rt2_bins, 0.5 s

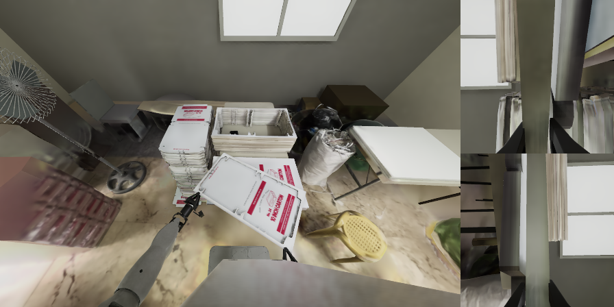R 160 -217 59, 99 14 -3, 3 -1 100, 18. L 449 280 57, 87 -49 -3, -3 1 -100, 17. Base. Camera 160 61 895, 60 1 -80, 1 -100 -1

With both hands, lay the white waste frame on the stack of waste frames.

0 152 100 201 127 126 148 255 112 121 202 127 126 148 255 128 128 128
